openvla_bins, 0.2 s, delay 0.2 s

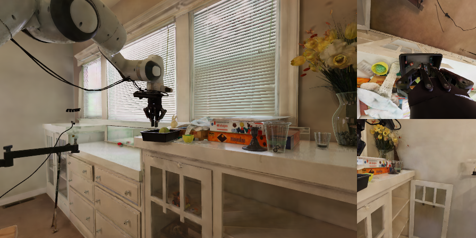R -127 29 926, -4 98 19, -90 -12 42, 20. Camera 152, -1 -100 -4

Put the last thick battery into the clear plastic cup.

123 131 131 128 128 128 57
